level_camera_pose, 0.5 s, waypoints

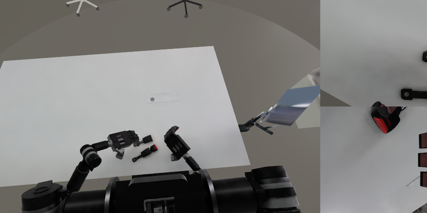R 96 1344 319, -62 76 18, 14 -12 98, 78, tips -29 90 162, -8 171 195, -12 195 171, -10 214 141. L -287 1291 242, 53 62 -59, -4 -67 -74, 117, tips -34 -92 163, 51 -217 211, 52 -241 184, 47 -261 153. Camera 1438, -2 91 42, 100 2 0
R524836330438576518514488598078t500500500i500500500m500500500r500500500 L428823310553562441496433426117t500500500i500500500m500500500r500500500

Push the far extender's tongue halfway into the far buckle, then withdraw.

R523833328438576518514488598078t501500500i502501501m500501500r501501501 L428823310553562442496433426117m500501499
